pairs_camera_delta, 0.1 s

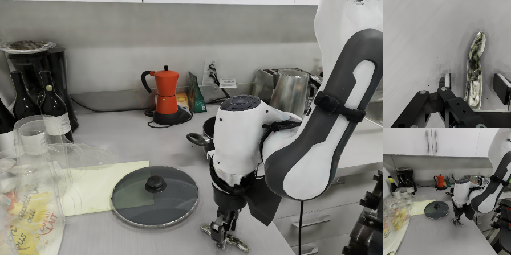R 82 255 602, 0 88 47, -53 40 -75, 57. Camera 515, 2 -89 -46

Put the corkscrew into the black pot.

position x=-2 y=+1 z=+0 rotation rx=+0.1 ry=-1.5 rz=+0.5 grip=-1
